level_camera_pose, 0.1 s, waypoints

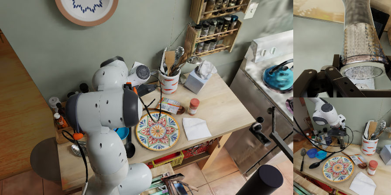R -112 947 839, -27 81 51, -87 2 -50, 63. Camera 1126, 0 79 61, 100 0 0
R472737460473581551413502450063

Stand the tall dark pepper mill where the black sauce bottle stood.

R469737457470581550414500449088
